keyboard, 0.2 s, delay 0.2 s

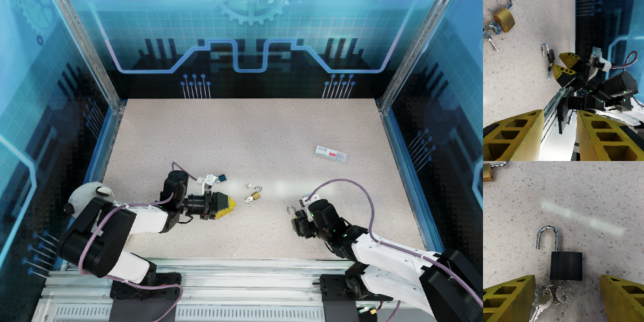R 203 909 377, -24 75 61, 93 -1 37, 54. L -38 825 377, 96 28 7, 28 -96 -4, 27. Camera 938, -1 83 55, 100 1 0

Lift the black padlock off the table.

R> f4 w1 L> x1
